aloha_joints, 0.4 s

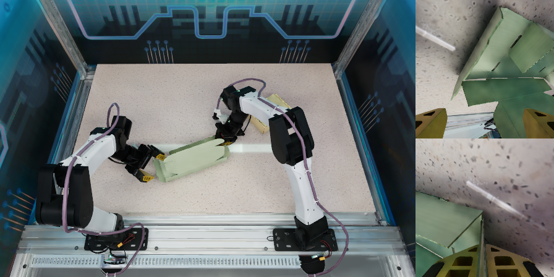R joints 27 134 105 -65 -28 3, 345 -38 17, -28 40 -87, 32 -82 -47, 1. L joints -4 84 47 -50 37 -53, 224 187 72, -1 -60 -80, 74 -54 39, 63. Camera -167 7 946, 50 0 -86, 0 -100 0
[-0.071, 1.461, 0.819, -0.880, 0.649, -0.922, 0.68, 0.471, 2.336, 1.826, -1.136, -0.489, 0.060, 0.01]

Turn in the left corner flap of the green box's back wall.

[-0.137, 1.394, 0.708, -0.837, 0.724, -1.040, 0.69, 0.471, 2.336, 1.826, -1.136, -0.489, 0.060, 0.00]
